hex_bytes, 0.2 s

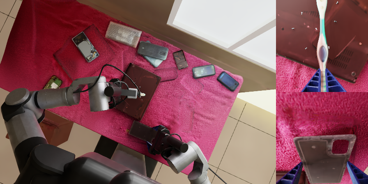R 57 1039 -164, -33 94 11, -40 -3 -92, 72. L -95 998 47, 23 97 4, -8 6 -100, 9. Camera 1075, -1 100 5, 100 1 0

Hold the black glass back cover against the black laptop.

64C80188E8177F88616CA800800800800800800FFF
